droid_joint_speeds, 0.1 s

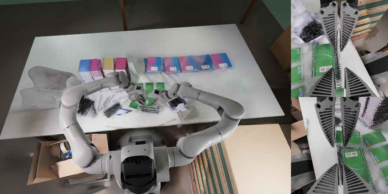R joints 35 -74 -113 -129 68 -50 22, 447 -122 173, 17 44 -88, 93 -36 0, 9. L joints -31 31 114 -91 -50 21 -55, 471 -51 174, -16 -44 -88, -94 33 0, 28. Camera -99 -31 1310, 48 -3 -88, -9 -100 -1

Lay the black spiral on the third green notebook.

[0.00, 0.00, 0.00, 0.00, 0.00, 0.00, 0.00, 0.99, -0.18, 0.15, -0.01, -0.03, 0.00, -0.02, -0.22, 0.76]
